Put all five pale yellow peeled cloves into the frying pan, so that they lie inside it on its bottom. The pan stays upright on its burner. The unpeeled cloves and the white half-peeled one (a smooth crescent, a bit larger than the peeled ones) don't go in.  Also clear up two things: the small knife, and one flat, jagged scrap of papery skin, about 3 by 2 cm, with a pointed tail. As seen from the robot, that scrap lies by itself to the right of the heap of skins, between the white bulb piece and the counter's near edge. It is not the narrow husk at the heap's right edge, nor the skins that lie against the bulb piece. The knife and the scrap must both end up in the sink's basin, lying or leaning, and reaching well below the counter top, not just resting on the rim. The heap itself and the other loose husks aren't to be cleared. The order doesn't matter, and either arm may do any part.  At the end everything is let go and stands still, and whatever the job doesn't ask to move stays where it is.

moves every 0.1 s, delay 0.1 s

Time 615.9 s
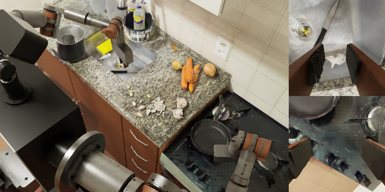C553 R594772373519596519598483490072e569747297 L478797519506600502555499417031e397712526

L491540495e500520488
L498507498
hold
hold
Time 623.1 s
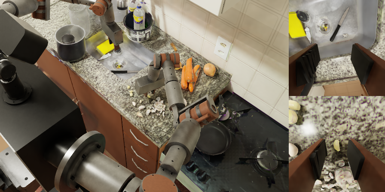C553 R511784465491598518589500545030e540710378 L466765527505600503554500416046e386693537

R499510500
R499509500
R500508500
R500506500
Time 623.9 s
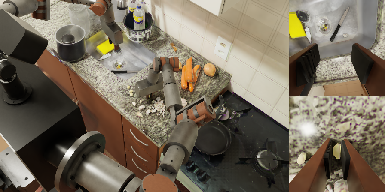C553 R510790466491598518589500545011e538712378 L466765527505600503554500416046e386693537

hold
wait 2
R500494500500500500504
R500488500
R501487500
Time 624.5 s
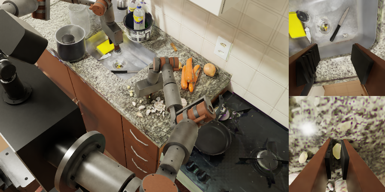C553 R510788465491598518589500545010e538711378 L466765527505600503554500416046e386693537

R501487500
R501486500
R501486499
R502487498
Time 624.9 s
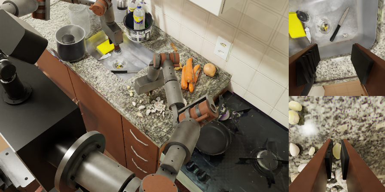C553 R510783465491598518589500545010e540710378 L466765527505600503554500416046e386693537

R503487498
R502493499
hold
hold
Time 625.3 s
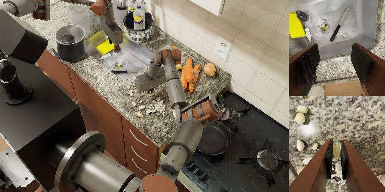C553 R511779464491598518589500545010e543708378 L466765527505600503554500416046e386693537

hold
R508499500501501499500e506499498
R529499499502505498500e521496492
R556498496503511497500e540490484
R577497488504515496500e556484474
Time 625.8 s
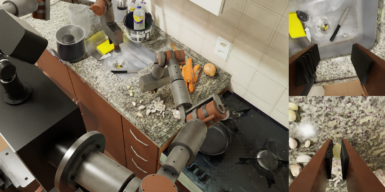C553 R519778464493598521592498540010e549707375 L466765527505600503554500416046e386693537

R591499475504517496500e566479463
R596501459502519497500e568474453
R594503444500522499500e565469445
R585504433499523501500e557467440
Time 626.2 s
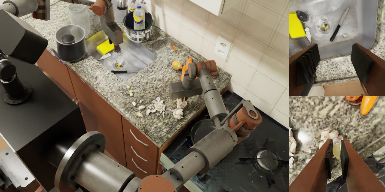C553 R556778451503597526599494512010e575698358 L466765527505600503554500416046e386693537

R572505428498522503500e547469439
R556506431497520504500e535473445
R539505443497516504500e523479457
R522502465498510502500e512488473
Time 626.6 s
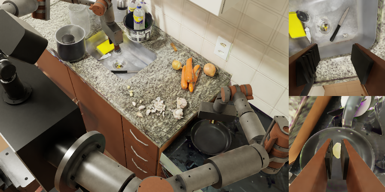C553 R584781422506598521598499480010e594686336 L466765527505600503554500416046e386693537

R509500487499504500500e504496490
R502500498
hold
hold
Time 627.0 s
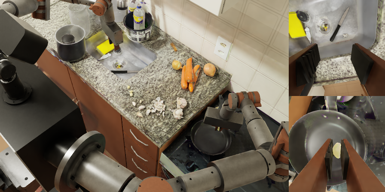C553 R588781416506598519597499474010e596684330 L466765527505600503554500416046e386693537

hold
R501506499
R503511497
R503513496
R502513497
R501513498
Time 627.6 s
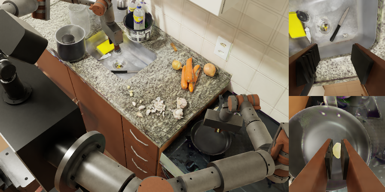C553 R588785415506598520597500474010e596685330 L466765527505600503554500416046e386693537

R501514499
R500514499
R499513499
R500513499
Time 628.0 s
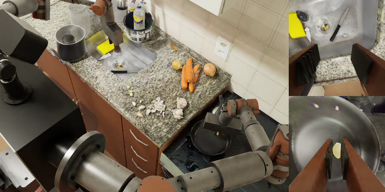C553 R588790415506598520597500474010e596688330 L466765527505600503554500416046e386693537

R500514499
R500509499500500500514
R500504500500500500510
R500496500
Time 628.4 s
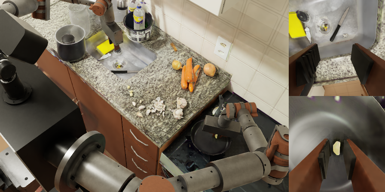C553 R589795415506598520597500474020e595691331 L466765527505600503554500416046e386693537

R499490500
R500487500
R501487500
R501487501
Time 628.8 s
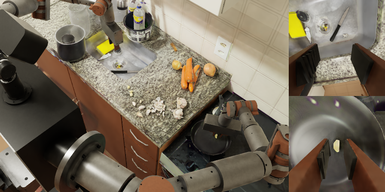C553 R589791415506598520597499474020e595689330 L466765527505600503554500416046e386693537

R500487501
R500487500
R501487500
R500487501
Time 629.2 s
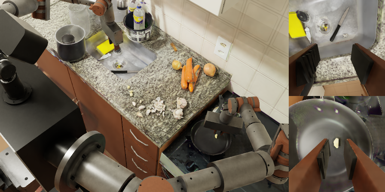C553 R589786414506598519597499474020e596686329 L466765527505600503554500416046e386693537

R500487501
R500487501
R501488500
R500487501
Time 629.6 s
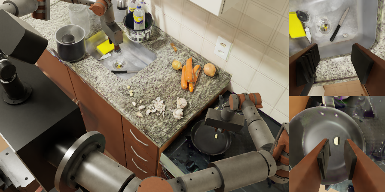C553 R589781414506598519597499474020e597683329 L466765527505600503554500416046e386693537

R500487501
R499487502
R499487501
R499487501
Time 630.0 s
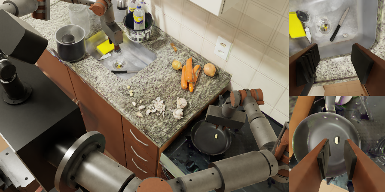C553 R588775415506598519597499474020e597680328 L466765527505600503554500416046e386693537

R500487502
R499487502
R499487502
R499487502
